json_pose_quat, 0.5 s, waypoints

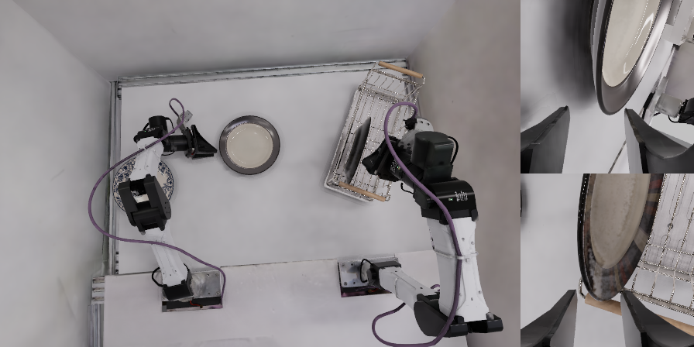R 334 -257 298, 59 12 -80, -21 -93 -30, 31. L 462 214 47, 12 -89 -44, 7 -44 90, 37. Camera 194 55 1031, 17 -1 -98, -7 -100 0
{"right": {"position": [0.334, -0.257, 0.298], "rotation": [0.112, -0.937, 0.148, -0.297], "gripper": 0.031}, "left": {"position": [0.462, 0.214, 0.047], "rotation": [0.526, 0.848, 0.062, 0.031], "gripper": 0.037}}

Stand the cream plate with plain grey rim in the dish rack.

{"left": {"position": [0.466, 0.190, 0.033], "rotation": [0.526, 0.848, 0.061, 0.027], "gripper": 0.038}}
